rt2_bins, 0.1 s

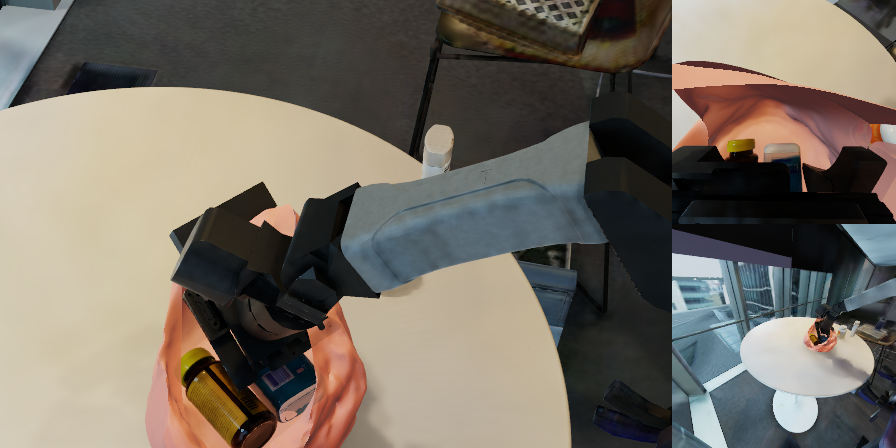R 505 42 34, 45 -34 -82, -52 -85 6, 60. Camera 240 508 818, 26 -62 -74, -92 -39 0

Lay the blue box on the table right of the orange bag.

0 129 127 128 127 127 127 38
